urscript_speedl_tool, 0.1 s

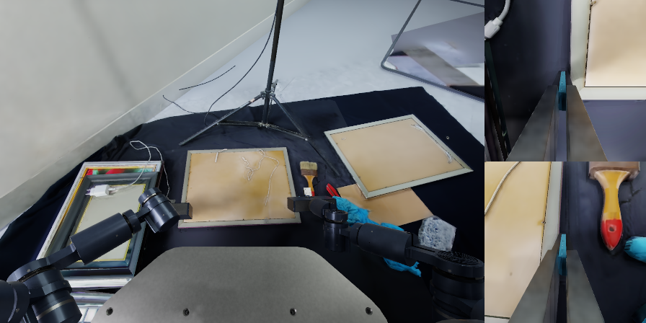R 250 881 455, -11 80 59, 99 7 8, 0. L -257 878 361, -2 98 20, 100 1 5, 0. Base. Camera 903, 1 81 59, 100 -1 0

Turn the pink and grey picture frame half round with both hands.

speedl(in_tool([0.101, 0.011, -0.224, -0.01, 0.03, -0.03]), a=5) # right
rq_move(255) # right
speedl(in_tool([-0.018, -0.012, -0.238, 0.00, 0.00, 0.00]), a=5) # left
rq_move(255) # left
set_base([0.000, 0.000, 0.00])
